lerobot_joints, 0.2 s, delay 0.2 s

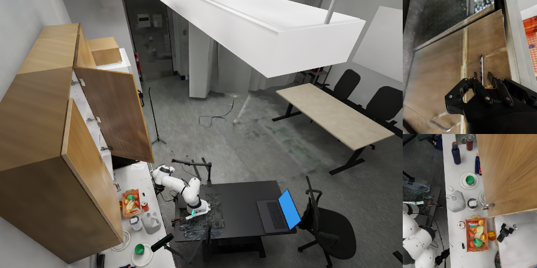R joints -18 76 -43 -101 100 73 -62, 423 -276 -110, 56 73 -39, 44 14 89, 37. Camera -3 1060 2001, -6 -74 -67, -100 8 0
{"j1.pos": -17.9, "j2.pos": 75.8, "j3.pos": -43.3, "j4.pos": -101.4, "j5.pos": 100.1, "j6.pos": 73.1, "j7.pos": -61.9, "grip.pos": 42}

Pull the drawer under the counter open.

{"j1.pos": -18.0, "j2.pos": 75.8, "j3.pos": -43.3, "j4.pos": -101.4, "j5.pos": 100.0, "j6.pos": 73.1, "j7.pos": -61.9, "grip.pos": 0}
